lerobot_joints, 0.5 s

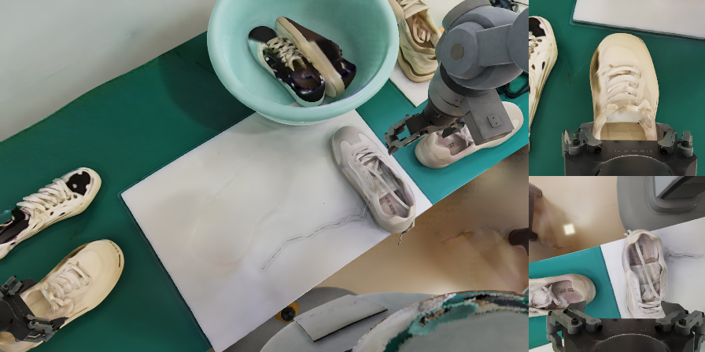R joints -87 -58 28 124 -14 31 -19, 309 -297 162, -3 0 -100, 7 100 0, 101. L joints 75 23 -2 -109 -48 6 34, 306 402 65, 11 -28 -95, -94 -35 -1, 78. Camera 126 66 952, 28 -11 -95, -37 -93 0
{"right_j1.pos": -86.5, "right_j2.pos": -58.4, "right_j3.pos": 27.6, "right_j4.pos": 124.1, "right_j5.pos": -14.4, "right_j6.pos": 31.1, "right_j7.pos": -19.1, "right_grip.pos": 98, "left_j1.pos": 75.2, "left_j2.pos": 23.5, "left_j3.pos": -2.0, "left_j4.pos": -108.8, "left_j5.pos": -48.2, "left_j6.pos": 5.7, "left_j7.pos": 34.3, "left_grip.pos": 75}

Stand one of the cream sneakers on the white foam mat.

{"right_j1.pos": -86.5, "right_j2.pos": -58.4, "right_j3.pos": 27.6, "right_j4.pos": 124.1, "right_j5.pos": -14.4, "right_j6.pos": 31.1, "right_j7.pos": -19.1, "right_grip.pos": 99, "left_j1.pos": 68.5, "left_j2.pos": 28.5, "left_j3.pos": -1.5, "left_j4.pos": -118.6, "left_j5.pos": -59.9, "left_j6.pos": 15.5, "left_j7.pos": 29.3, "left_grip.pos": 37}
